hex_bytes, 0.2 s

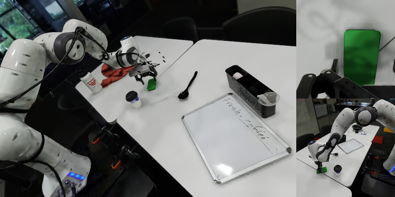R -288 652 926, -1 100 -1, -100 -1 10, 89. Camera 684, -29 62 73, 91 42 0

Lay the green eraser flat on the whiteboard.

8097FD85E800800800000
